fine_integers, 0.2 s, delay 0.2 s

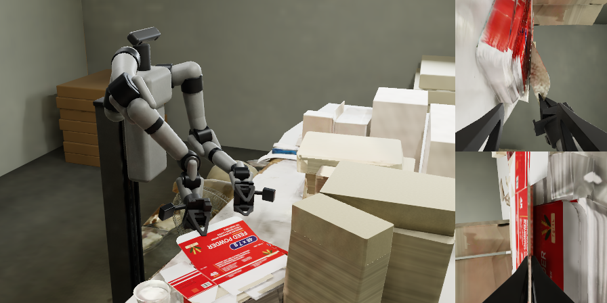R 409 -455 123, 57 -74 -35, -32 19 -93, 2. L 448 -189 91, 41 -91 -3, 5 -1 100, 49. Camera 926 -1647 841, -33 88 -34, 94 35 0
40914,-45529,12272,-9143,21787,-15928,185,44802,-18911,9056,15643,3769,2962,4912

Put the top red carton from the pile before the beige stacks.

40216,-44155,12718,-9236,21750,-15874,0,44793,-18916,9073,15647,3766,2966,4943
